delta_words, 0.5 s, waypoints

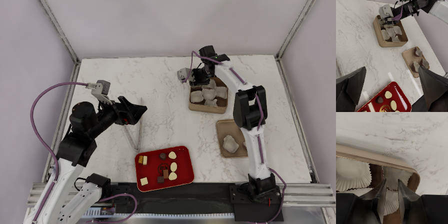R 113 903 682, -47 85 24, -17 -35 92, 18. L -141 666 403, 59 20 78, 74 -53 -42, 87. Camera 969, -3 87 49, 100 3 0

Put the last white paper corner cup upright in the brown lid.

R down 27 near 7 tipnear 3 tipright 1 open 1 L right 0 tipaway 0
